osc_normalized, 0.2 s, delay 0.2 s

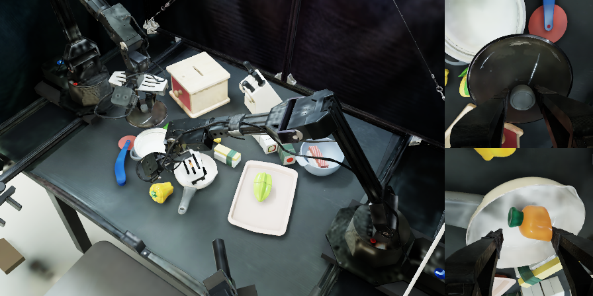R -61 9 33, 30 3 -95, 53 83 19, 49. L -19 217 118, 0 1 -100, -36 93 1, 25. Camera -605 -449 915, 55 37 -75, 57 -82 1

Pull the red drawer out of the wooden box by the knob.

[0.063, -0.015, 0.158, 0.058, 0.024, -0.050, -0.62, 0.000, 0.000, 0.000, 0.000, 0.000, 0.000, 1.00]
